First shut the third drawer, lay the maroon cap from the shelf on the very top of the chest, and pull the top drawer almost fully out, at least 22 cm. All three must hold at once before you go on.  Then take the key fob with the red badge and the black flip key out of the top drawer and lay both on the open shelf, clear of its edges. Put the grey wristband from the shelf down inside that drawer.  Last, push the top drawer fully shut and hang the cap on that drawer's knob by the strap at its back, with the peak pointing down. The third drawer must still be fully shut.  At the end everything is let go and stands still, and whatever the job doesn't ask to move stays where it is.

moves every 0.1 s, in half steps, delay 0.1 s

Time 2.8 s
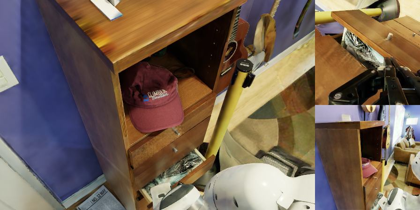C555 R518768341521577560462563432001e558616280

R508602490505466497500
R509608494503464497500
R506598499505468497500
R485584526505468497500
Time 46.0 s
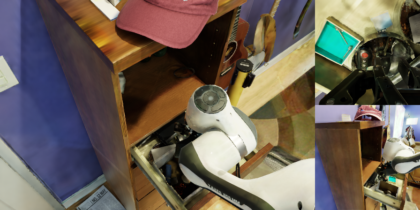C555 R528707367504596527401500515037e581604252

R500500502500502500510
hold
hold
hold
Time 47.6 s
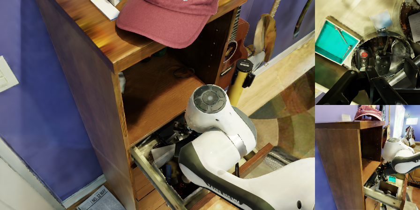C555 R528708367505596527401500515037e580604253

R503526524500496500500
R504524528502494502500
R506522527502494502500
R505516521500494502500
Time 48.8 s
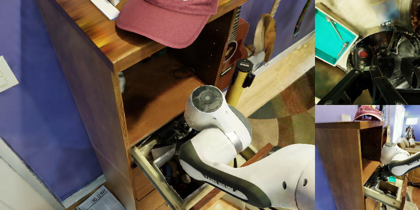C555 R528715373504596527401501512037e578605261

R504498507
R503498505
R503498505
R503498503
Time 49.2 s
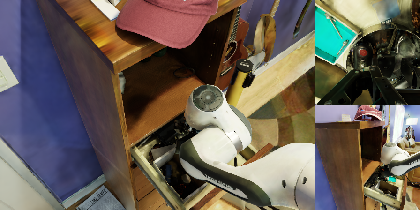C555 R528715374504596527401501511037e578605261

hold
hold
R497502497
R497502497
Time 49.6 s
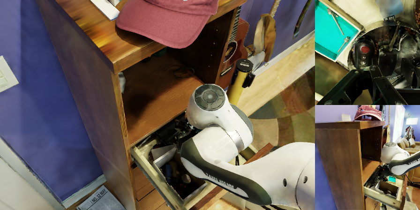C555 R529715375503596528401500510037e578605261

R497502497
R499502496
hold
hold
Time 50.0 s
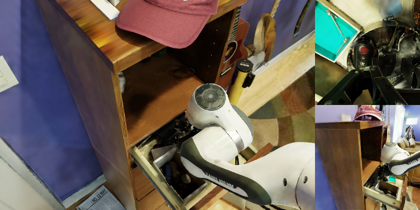C555 R529715374503596527401500510037e578605261

hold
R500510498
R500516498
R500520498
R500522498
R500522500
R502522500
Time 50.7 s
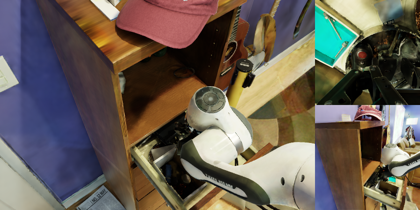C555 R528719374502596527400499510037e578605262

R502518502
R504514501
R504508501
R504508501
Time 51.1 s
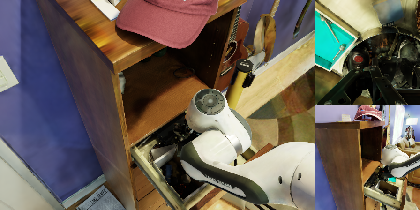C555 R528720374501596527400499510037e578605263

R506508501
R506508501
R506508501
R506506501
R504506499
R504506499
R504506499
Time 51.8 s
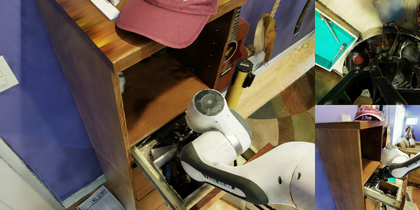C555 R528720374502596528401499510037e578606263

R503506497
R502506498
R502506498
R502506498
R502504498
R502504498
R502504498
R502504498
R502504498
R502504498
R502504498500500498464
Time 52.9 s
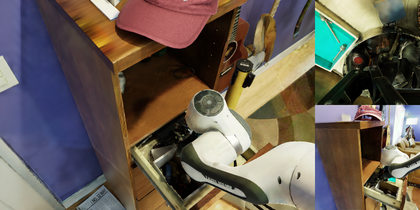C555 R528720374502596528401500510037e578606264

R502504498500500498464
R502504498500500498466
R502504498498500498469
R501504496498500498469
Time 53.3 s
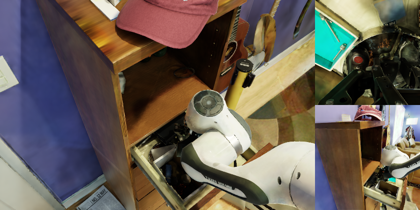C555 R528720375503596528401500510032e578605263

R501504496498500500469
R501504496
R501504496
R501504496
R501504496
R501504496
R501504496
R501504496
R501504496
R501504496
R501504496
R501504496
R501504496
R501504496
R501504496
R501504496
R501504496
R501504496
R500492492
R502478489
R501466479
R499454469
R500428463
R495402460
R490406465
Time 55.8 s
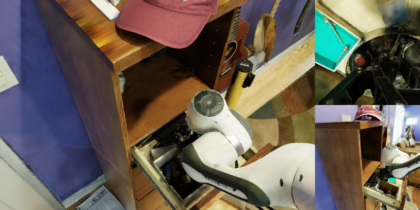C555 R530718373504596527401501512032e578605261

R485418471
R485440477
R485456481498494502490
R484464483498494502490
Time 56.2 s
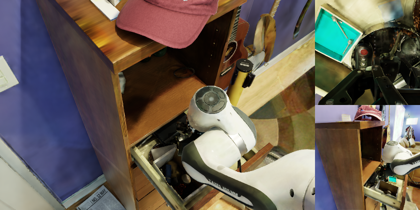C555 R530712371505596528401502512032e580604256

R484464485499494504490
R485464487
R490470492
R497480497
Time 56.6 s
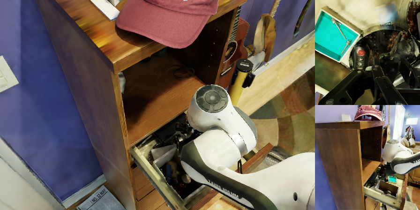C555 R528708369503596527400500510032e580604254

R500494500
R501504504
R501508504
R499508504
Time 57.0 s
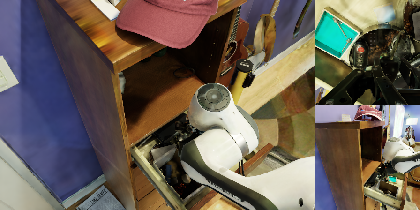C555 R528707368503596527400500510032e581604252

R499508504
R499508504
R499506504
R499504506
R499500506
R499498506
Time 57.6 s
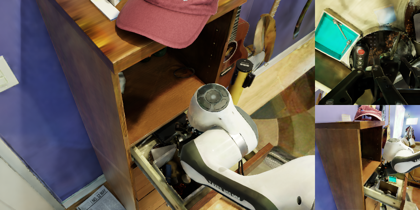C555 R528708368503596527400500510032e581604253

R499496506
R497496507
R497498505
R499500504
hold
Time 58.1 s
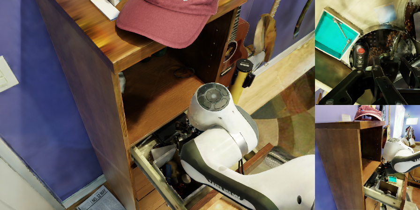C555 R528708369503596527400500510032e581604252

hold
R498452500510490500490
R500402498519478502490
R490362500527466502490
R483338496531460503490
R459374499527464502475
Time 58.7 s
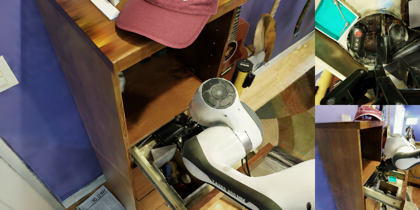C555 R526690373496592539400498494017e583604247

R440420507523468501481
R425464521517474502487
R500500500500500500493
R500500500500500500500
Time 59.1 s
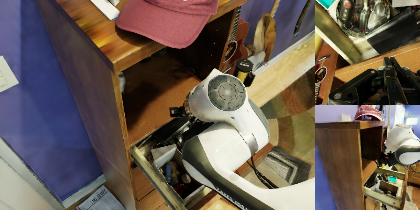C555 R519682374491589545401497485001e585604243

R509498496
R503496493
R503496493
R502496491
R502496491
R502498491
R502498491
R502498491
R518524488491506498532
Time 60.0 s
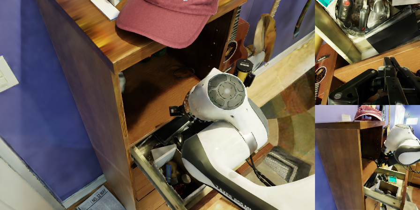C555 R519682374491589545401497485001e585604244

R534552486483512496532
R544572486476516495530
R543586492476518495521
R536588498479518497512
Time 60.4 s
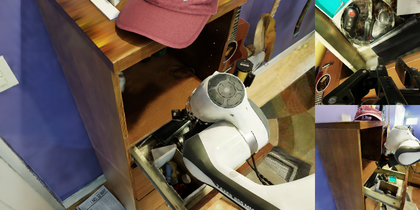C555 R524688372495592539401499490029e584604245

R529582502481516498500
R521564501485512497500
R517554502489510498500
R513544503492510500500
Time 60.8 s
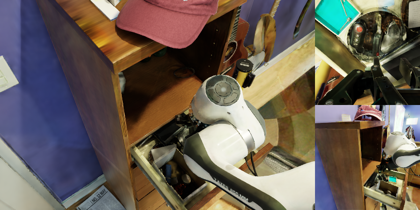C555 R527698372498595532400500495033e583604249

R513540503492508500500
R511538504494508499500
R509536504494508499500
R509534504496508499500
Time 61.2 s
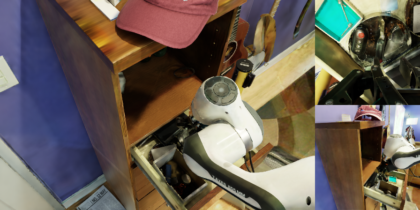C555 R528702371499596530400500497033e582604252

R510532506496506499500
R510532506496506499500
R510526506
R508522506
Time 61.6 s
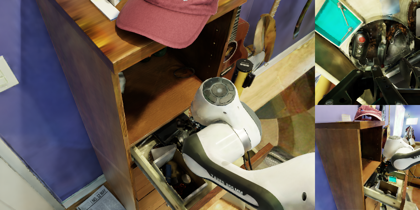C555 R529705371500596528400501498033e581604253

R506516507
R506512507
R506512507
R506512507
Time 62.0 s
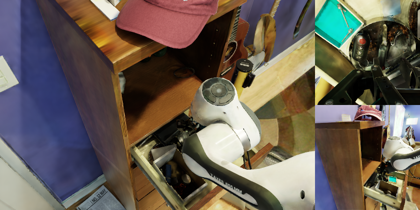C555 R529706371500596527400501498033e581604254

R506510507
R504508507
R501504506
R499500506
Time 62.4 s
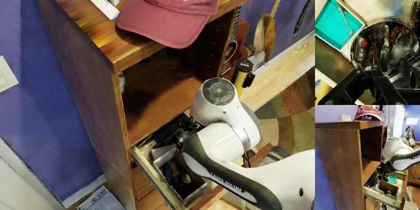C555 R530707372500596526400500500033e581604255

R499498504
hold
hold
hold
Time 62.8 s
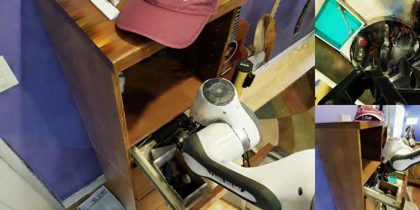C555 R530707372500596527400500500033e581604255

R502510510502496500494
R504522518502494500494
R506534519500492500500
R506542519500490500500
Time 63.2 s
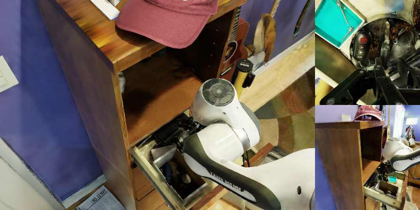C555 R530709374500596528400500499027e580604257

R505534513500490500500
R504530507500492500500
R505526503500494500500
R504524499
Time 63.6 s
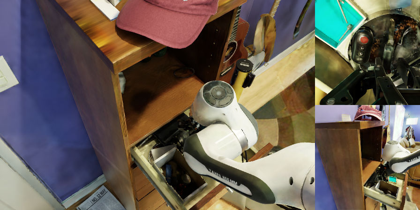C555 R530713376499596528400500498027e579605260

R505518497
R505518497
R505518497
R505520497
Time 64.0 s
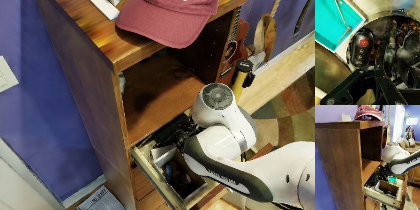C555 R530716376499596528400500497027e579605262

R505522497
R505516497
R505512497
R505506497
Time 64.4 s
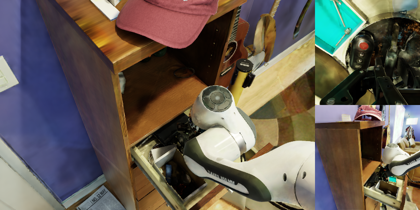C555 R530718376499596528400500497027e579605263

R505504497
R505502497500496498474
R505502497500496498474
R503502497500498500476
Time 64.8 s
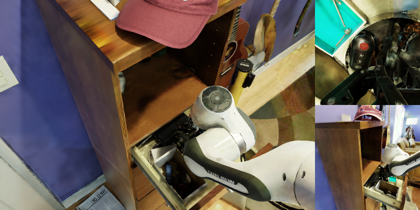C555 R530718376499596528400500496016e579605263

R503502497500498500484
R503502495500498500485
R503502495500498500485
R503502495
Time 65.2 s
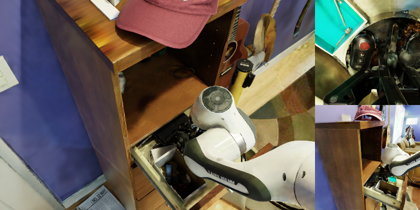C555 R530718377499596529400500495016e579605263

R503502495
R503502495
R503502495
R503502495
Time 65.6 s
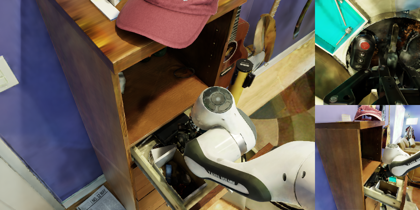C555 R530718376499596529400500495016e579605263

R503502495
R503502495
R501502496
R501502496
R499502496
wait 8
R500488490
R498476482
R499460478
R497444478
R492428483
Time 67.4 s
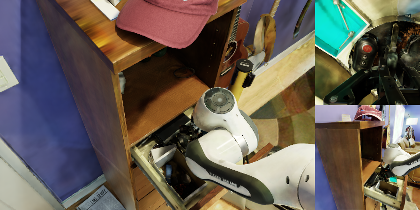C555 R532717373500596527400501496016e580605259

R489418488
R488432494
R487448499
R487464505
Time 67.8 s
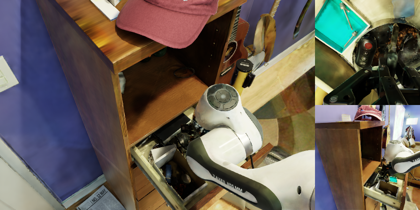C555 R532711371500596527400501496016e581604255

R487474507
R487476507
R487476507
R488476509
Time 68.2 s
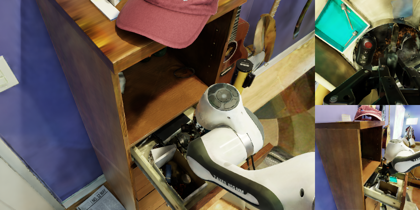C555 R532710371499596527400501496016e582604254

R490478508
R494486508
R497494505
hold
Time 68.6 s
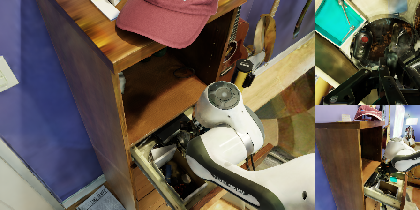C555 R530707372498596529400500495016e582604253

hold
R500504502
R500504502
R498504502
R498504502
R498504502
R498504502
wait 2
